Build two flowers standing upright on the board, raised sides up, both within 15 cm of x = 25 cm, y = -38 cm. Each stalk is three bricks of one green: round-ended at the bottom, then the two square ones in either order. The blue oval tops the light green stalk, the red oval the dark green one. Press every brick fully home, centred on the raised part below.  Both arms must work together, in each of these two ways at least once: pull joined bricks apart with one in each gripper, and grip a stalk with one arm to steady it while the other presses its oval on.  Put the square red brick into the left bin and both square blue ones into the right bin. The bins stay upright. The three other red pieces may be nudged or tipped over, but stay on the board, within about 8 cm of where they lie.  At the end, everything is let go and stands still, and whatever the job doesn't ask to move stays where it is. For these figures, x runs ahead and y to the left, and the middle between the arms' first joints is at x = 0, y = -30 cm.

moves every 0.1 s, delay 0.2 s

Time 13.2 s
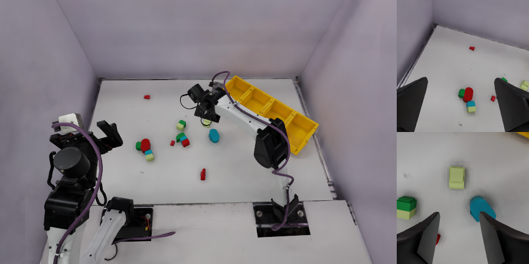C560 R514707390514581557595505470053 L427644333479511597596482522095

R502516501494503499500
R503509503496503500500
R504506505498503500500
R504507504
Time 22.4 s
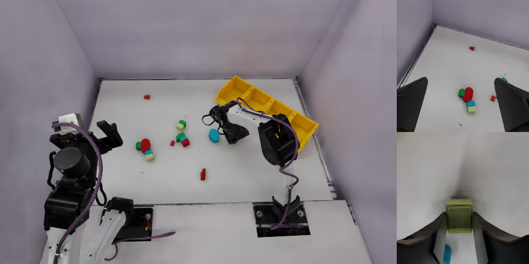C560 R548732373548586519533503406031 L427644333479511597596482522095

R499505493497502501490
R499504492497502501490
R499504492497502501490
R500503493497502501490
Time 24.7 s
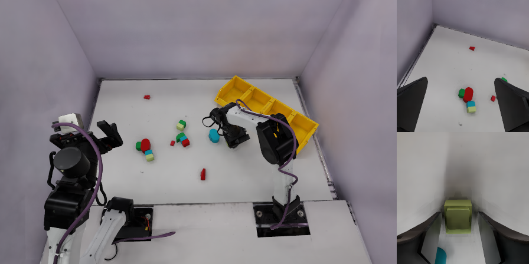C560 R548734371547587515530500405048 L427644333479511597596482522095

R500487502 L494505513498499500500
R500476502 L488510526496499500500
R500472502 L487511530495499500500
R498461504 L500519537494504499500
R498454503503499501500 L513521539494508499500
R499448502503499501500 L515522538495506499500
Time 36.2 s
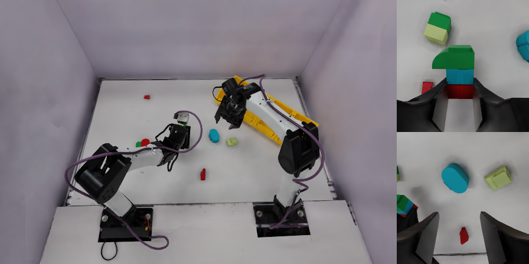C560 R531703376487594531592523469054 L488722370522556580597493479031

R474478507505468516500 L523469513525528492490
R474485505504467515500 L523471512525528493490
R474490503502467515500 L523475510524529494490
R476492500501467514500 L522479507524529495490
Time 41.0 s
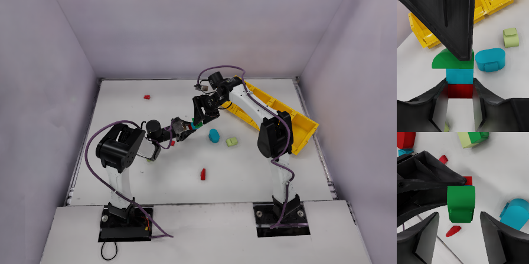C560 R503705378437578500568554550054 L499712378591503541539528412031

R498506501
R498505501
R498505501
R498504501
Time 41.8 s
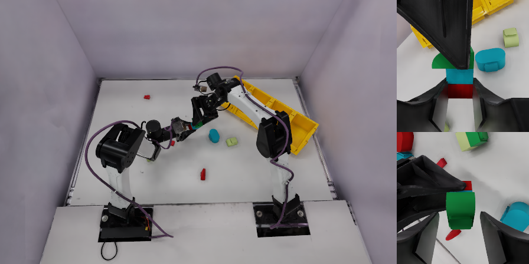C560 R501707378438579501569554549054 L499712378591503541539528412031

hold
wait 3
R500499500500500500460
R500499500500500500460
R500499500500500500460
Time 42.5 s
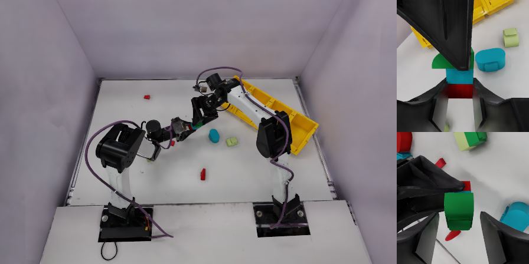C560 R502707378438579501569553549049 L499712378591503541539528412031

R500499500500500500471
R500499500500500500470
R500498500500500500470
R502496500 L499500500
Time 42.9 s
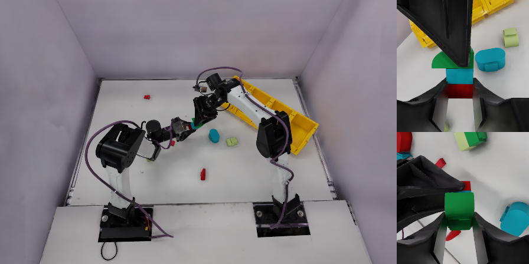C560 R502707378438579501569553549031 L499712378591503541539528412031

R504494500 L499501500
R506491500 L498502500
R508488500 L498503500
R511484500 L497504500
R513480500 L496505500
R515477499 L495507500
R517474499 L493510501
R526466498501499500490 L493512501497499501490
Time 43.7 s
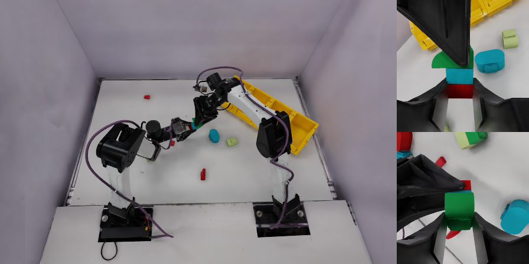C560 R502706378439579500569553548031 L500711378592501540538530412031

R531458497502499499490 L493510501
R535462485504496496490 L496504500
R537469472505494493490 L497501500
R537478464505493491490 L497501500
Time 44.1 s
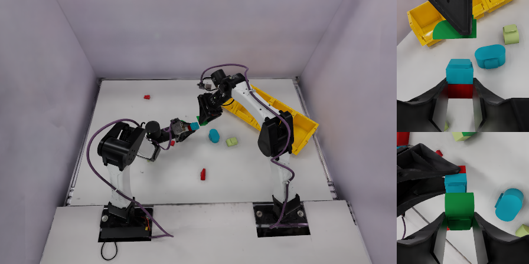C560 R508702378441581499571552547031 L499714378591503541539528412031

R536490460505492488490 L497501500
R532501461505491486490 L498500501
R528508462505491485490 L498500501
R525512462505490484490
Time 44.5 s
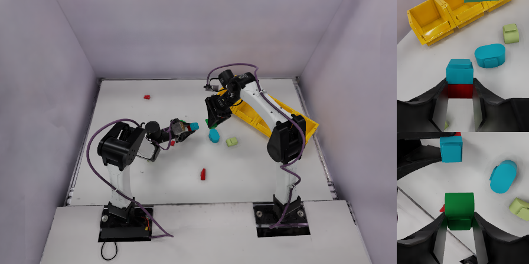C560 R518698370448585499573545551031 L498714378591503541539528412031

R524512463506490484490
R522509469507491486490
R521511471508491485490
R521513472509490485490
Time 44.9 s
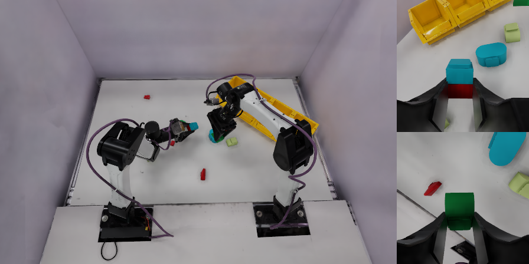C560 R524705357463593494575533557031 L498714378591503542539528412031

R520514474508491486490
R520517474508491486490
R519519477508492487490
R519521476508492487490
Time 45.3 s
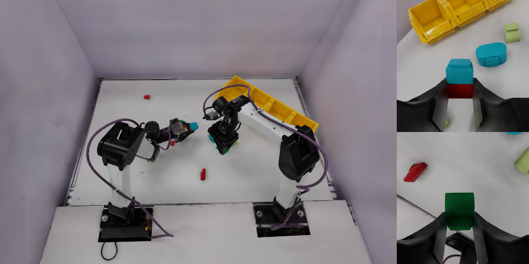C560 R530712346478597494574520565031 L498715378591503542539528412031

R516526481507493488490
R512527487507495490490
R509526494507496492490
R507521497506498494490
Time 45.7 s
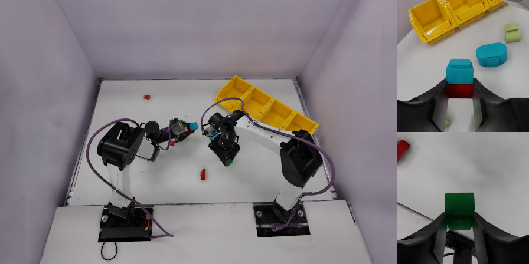C560 R534721337492600495569509572031 L498714378591503542539528412031

R504518501505499497490
R503517503504500498490
R503516503503501498490
R503515502
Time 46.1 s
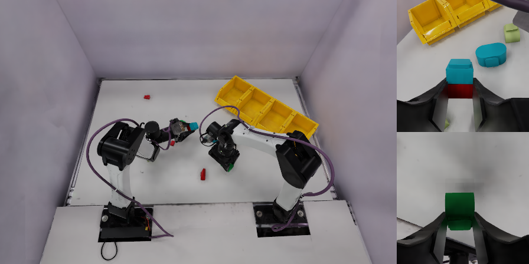C560 R536728335496600499567503574031 L498714378591503541539528412031

R503514501
R503513500
R504512499
R504512499
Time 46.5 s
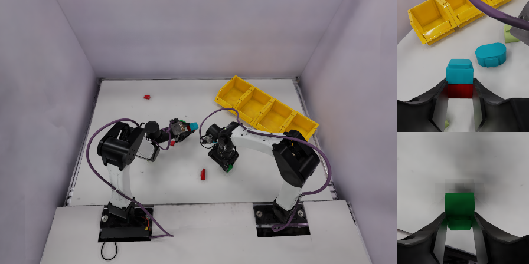C560 R536732336496600501567502574031 L498714378591503541539528412031

R504510499
R504507499
R504504498
R505503498
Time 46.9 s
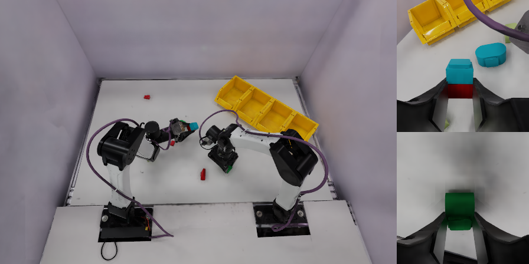C560 R536734336496600501567502574031 L498714378591503541539528412031

R505503498
R505503498
R505503498
R505503498
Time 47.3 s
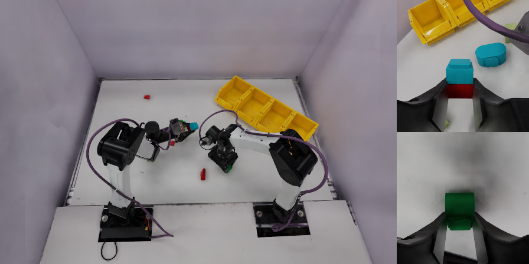C560 R535734336497600501567501574031 L498714378591503541539528412031

R505503498
R505503498
R505503498
R505503498
R505503498
R504503498
R505503498499500499518
R505503498499500499518
R505503498499500499517
hold
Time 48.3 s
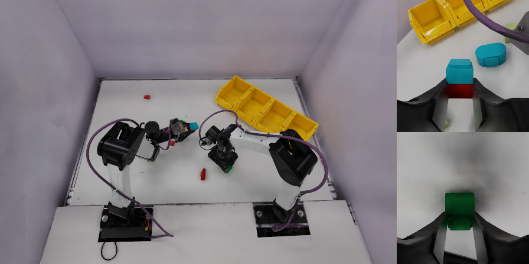C560 R536735335497600501567501574039 L498714378591503541539528412031

R500498501
R500498501
hold
R500485501
R500471501
R494453509500502505500
R489438517500503510500
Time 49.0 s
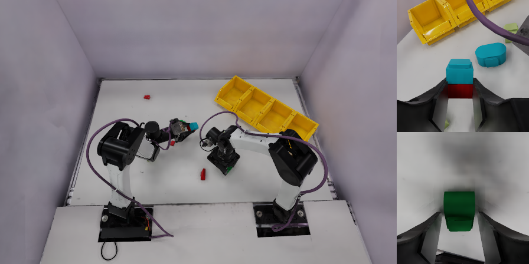C560 R537735335498600500567501574048 L498714378591503541539528412031

R482434529499506516507
R479437535497507520507
R475446536495507522505
R473456535493507523500
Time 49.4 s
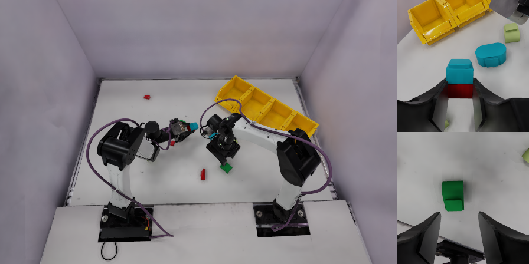C560 R533721343491600503571504570052 L498714378591503541539528412031

R472468530491505522500
R471473528492505522500
R474476521493504520500
R472475522495504520500
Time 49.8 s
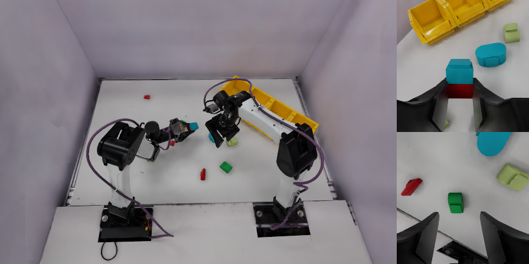C560 R527709357473596502576520562055 L498714378591503541539528412031

R470473525495505520500
R469474527495505520500
R467478528495505519500
R468482524495505518500
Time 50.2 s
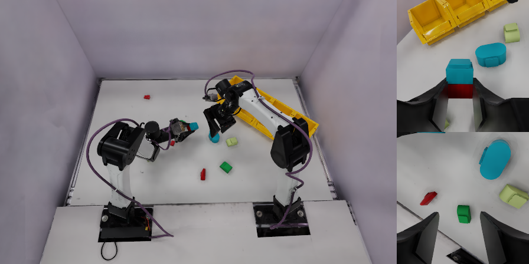C560 R521704366459591501575533557055 L498714378591503541539528412031

R468484521495504516500
R472485517496504515500
R475489512497503512500
R479493506498502510500
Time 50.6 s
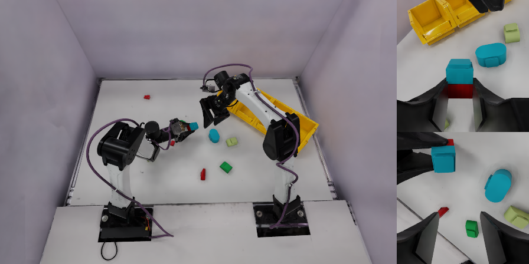C560 R513702375449586500573544552055 L498714378591503541539528412031

R480494505500501509500
R480494506501501509500
R481495505501500509500
R482497504500500508500
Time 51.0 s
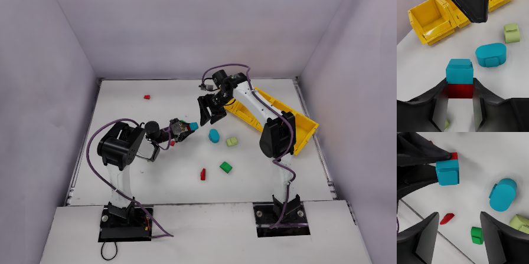C560 R510703377446584500573548548055 L498714378591503541539528412031

R482499502500499508500
R481500501499499507500
R483498500500499507500
R484496498500498507500
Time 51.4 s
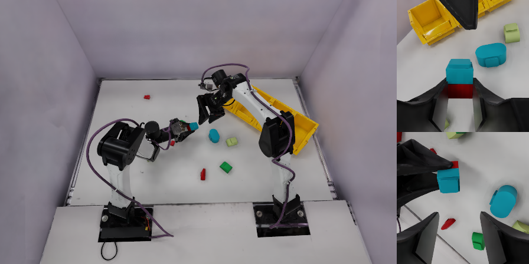C560 R509704379444583501573549548055 L498714378591503541539528412031

R485494497500498507500
R486493496500498506500
R487492496500498506500
R487492496500498506500
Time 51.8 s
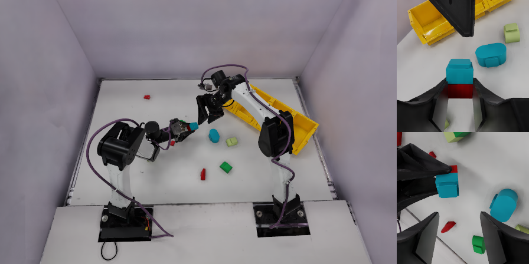C560 R508705379443582502573550547055 L498714378591503541539528412031

R489493496500498505500
R492494497500498504500
R496495499
R499496500
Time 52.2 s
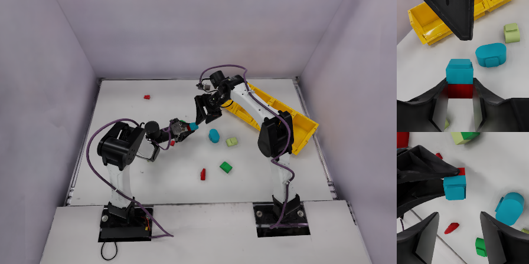C560 R505705379440580500570553548055 L498714378591503541539528412031

R501497501
R501498501
R501498502
R501498502
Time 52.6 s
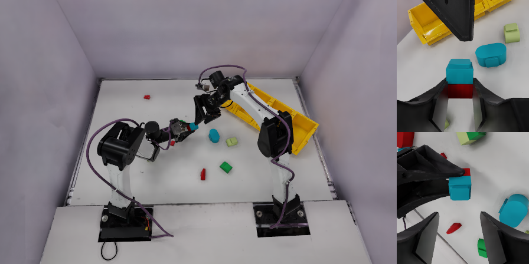C560 R504704378439579499569554548055 L498714378591503541539528412031

R501498502
R501498502
R501498501
R501498501
R501498501
R501498501
R495506502501501501500
R490512502
R489514502502502501500
R487519500
R487520498
R488517500
R491519500
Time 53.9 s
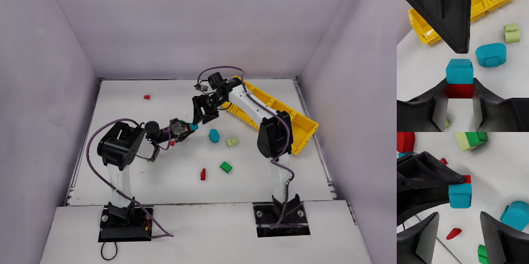C560 R502706379437578501568555548055 L498714378591503541539528412031

R494521500
R495523499498501498500
R495524499498501497500
R494526498498501497500
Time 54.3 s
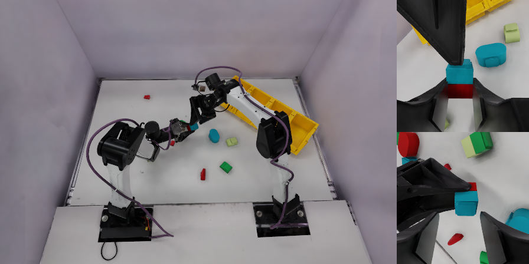C560 R499706379435576503567555550055 L498714378591503541539528412031

R495526498497501497500
R497524497497501497500
R498521498497501497500
R500520498498501496500
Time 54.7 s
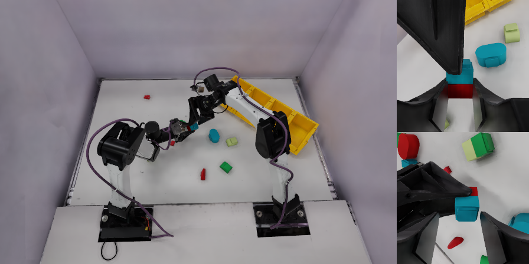C560 R497708379435576503567555550055 L498714378591503541539528412031

R500519498498501496500
R500519498498501496500
R500517497498500497500
R500512498498500498500
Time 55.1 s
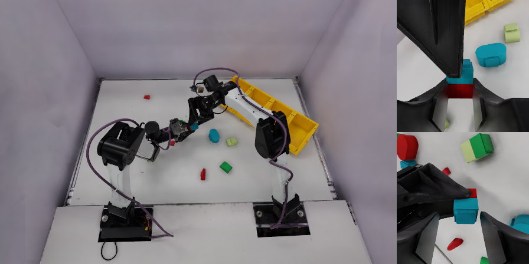C560 R497709379435576503567555549055 L498714378591503541539528412031

R501505499
hold
R500497501
R500497501
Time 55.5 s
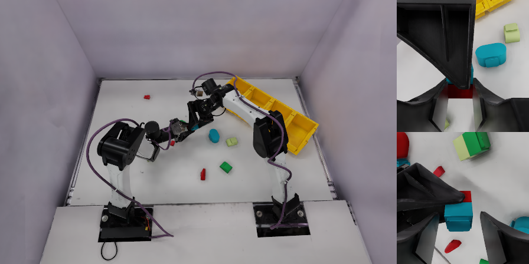C560 R497714379438578501569554548055 L498714378591503541539528412031

R500497501
R500497500
R500497500
R500497500
R500497500
R500497500
R500497500
R500497500500500500460
R500497500500500500460
R500497500500500500460
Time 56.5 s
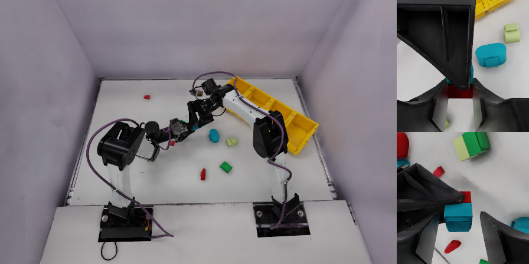C560 R497714379438578501569554548049 L498714378591503541539528412031

R501498501501500500470
R501498501501500500470
R501498501501500500470
R501498501 L500500500500500500516
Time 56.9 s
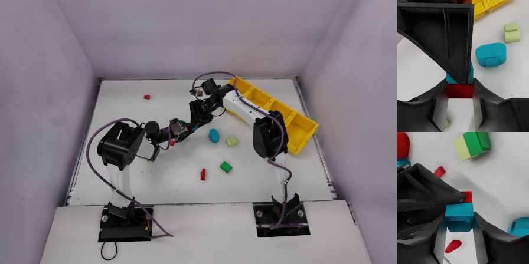C560 R497714378437578501569555548031 L498714378591503541539528412031

R501498501 L500500500500500500516
R501498501 L500500500500500500515
R500498501
R500498500
R500497500
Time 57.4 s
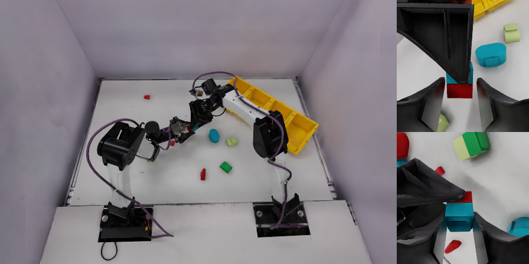C560 R497714379438578501569554548031 L498714378591503541539528412046

R500498500
R504493500
R507488500
R510486500
R510483499
R508484501
R505487501
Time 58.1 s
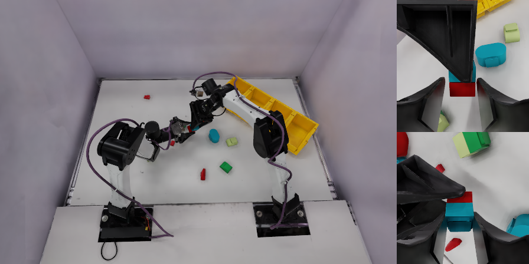C560 R498713378438579501569554547031 L498714378591503541539528412046

R503491501
R501493500
R501493501
R501493501
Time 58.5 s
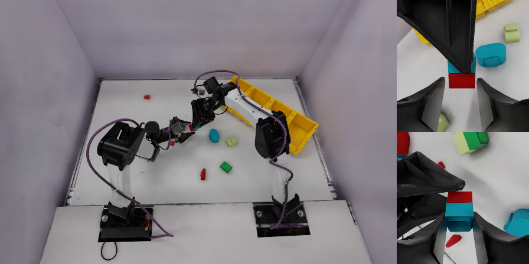C560 R499711378438579501570554547031 L498714378591503541539528412046

R501493501
R500494501
R500495500 L500500500500500500460
R499498500 L500500500500500500460
L500500500500500500467
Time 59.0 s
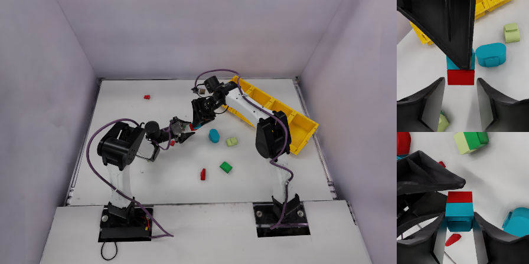C560 R500710378438578502569554548031 L498714378591503541539528412040

L500500499500500500471
L500500500500500500471
L500500499500500500471
R501498499 L500501500
R502496499 L499501500
R505493499 L498503500
R507490499 L498504499
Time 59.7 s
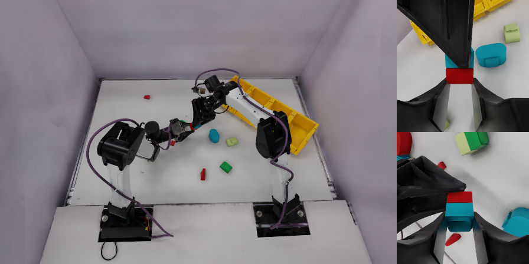C560 R500709378438578502569554549031 L498714378591503541539528412031

R510488498 L497506499
R513485499 L496508500
R515483499 L494511500497499501490
R517481500 L493513501497499501490
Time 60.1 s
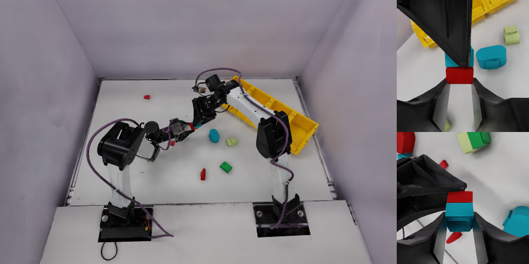C560 R500708378437577501568555549031 L498713378591501540538530413031

R521478498 L495509500
R526476496500500497490 L497506498
R536480494501499495490 L498503498
R544484494502499494490 L499502498
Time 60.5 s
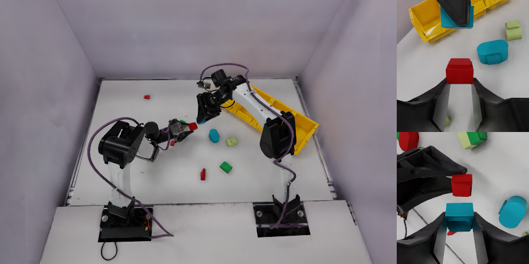C560 R505701379436577502568555549031 L497716379591502542539528412031

R547490493503498493490 L499502498
R550498492503498491490 L499502497
R551507491502497490490 L499502498
R551513491501497488490 L499502498
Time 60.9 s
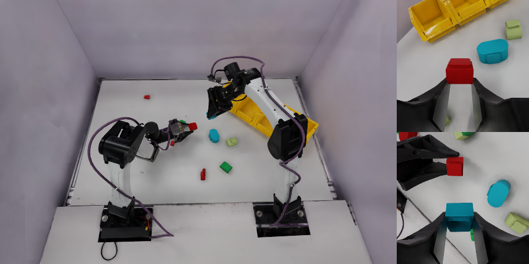C560 R517692379437577507569551551031 L497716379591502542539528412031

R553516492502497487490 L499503498
R554517493503498487490 L499502498
R554516492504498487490 L499502498
R554515493505497486490 L500502498
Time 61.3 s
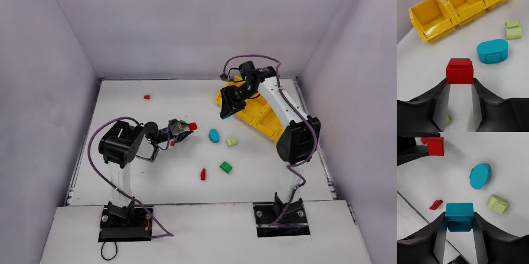C560 R531691378441580509570546555031 L496716379591502541539529412031

R553515494506497486490 L500501499
R553516494505497485490
R554518494505497485490
R554518495505497485490
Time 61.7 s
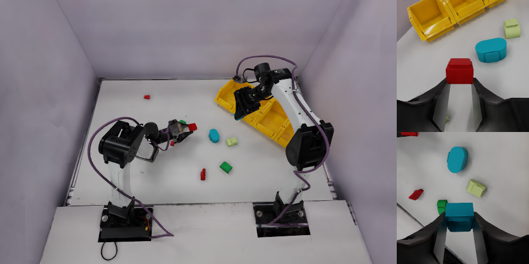C560 R546691377447584515573536558031 L496717378591503541539528412031

R554519494504497485490
R554518495504496485490
R554518496505496486490
R553518496505496486490
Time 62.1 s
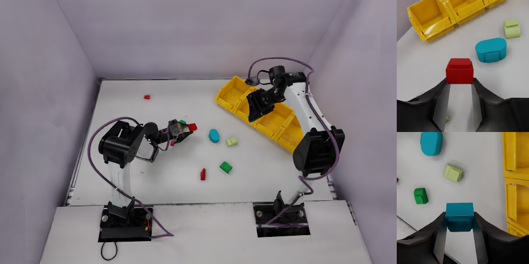C560 R561692376455587520575525562031 L496717378591503541539528412031

R553519495505497486490
R553518497505496486490
R553518498505496486490
R553519499505496486490
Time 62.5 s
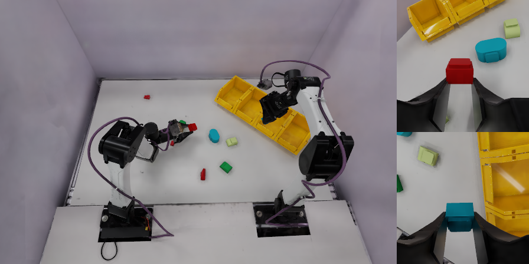C560 R575693375462589526575514564031 L496717378591503541539528412031

R553521498504497487490
R552521498504497487490
R552521498503497488490
R552522499503496488490
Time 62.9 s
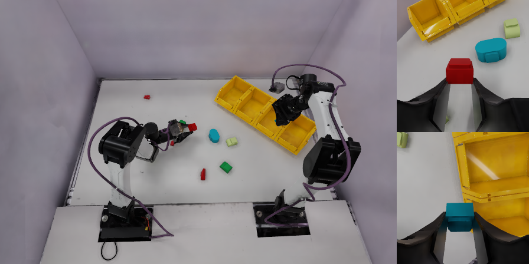C560 R590696374469590532575502566031 L496717378591503541539528412031

R551523498503496488490
R548531499502496489490
R544537499502497490490
R540538501501497491490
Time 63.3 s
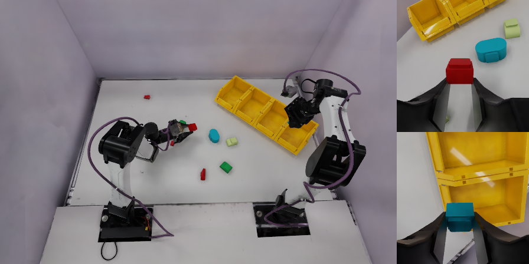C560 R605699374476590537574492567031 L496717378591503541539528412031

R527546503500498492490
R516550506499498494490
R507555505497499496490
R505551505496500497490
